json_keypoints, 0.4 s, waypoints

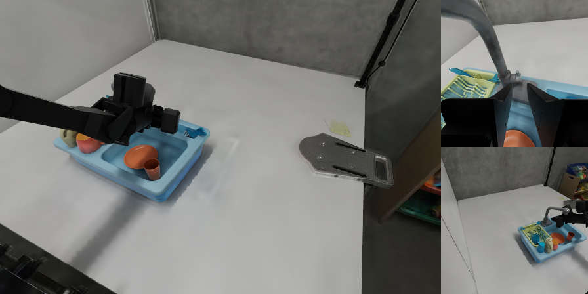R 633 42 164, 82 31 -48, 27 -95 -16, 21. Camera 206 -359 576, 65 28 -71, 40 -91 1
{"arm": {"points": [534.0, 4.0, 220.8, 627.1, 60.9, 166.9, 638.2, 22.3, 160.4]}}

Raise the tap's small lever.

{"arm": {"points": [525.1, -4.4, 220.8, 616.3, 59.4, 168.0, 631.4, 6.3, 159.4]}}
